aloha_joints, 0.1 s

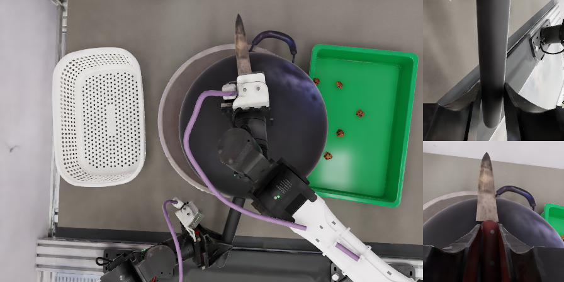R joints 48 107 89 -5 41 11, 437 9 234, 95 7 -31, 9 -99 6, 23. L joints -56 38 10 -1 12 -49, 91 64 85, 30 -82 -48, -38 -56 73, 28. Camera 301 3 857, 4 12 -99, 2 -99 -12
[-0.976, 0.667, 0.178, -0.022, 0.207, -0.849, 0.32, 0.830, 1.868, 1.554, -0.084, 0.719, 0.195, 0.26]

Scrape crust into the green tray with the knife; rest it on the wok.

[-0.976, 0.667, 0.178, -0.022, 0.207, -0.849, 0.00, 0.919, 1.782, 1.558, -0.096, 0.870, -0.099, 0.14]
